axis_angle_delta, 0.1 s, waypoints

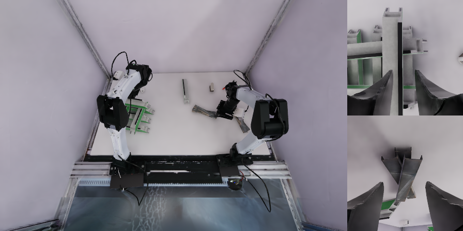R 296 -270 72, 2 6 -100, -87 48 2, 59. L 400 286 190, 22 74 -63, 96 -28 0, 27. Camera -145 29 852, 49 -1 -87, -7 -100 -3

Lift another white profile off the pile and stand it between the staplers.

right position: 0.0 0.0 0.0; rotation: 0.08 -0.93 0.37 0.5; gripper: 6.0
left position: -0.6 0.0 0.1; rotation: 0.55 0.77 -0.31 1.4; gripper: 2.8
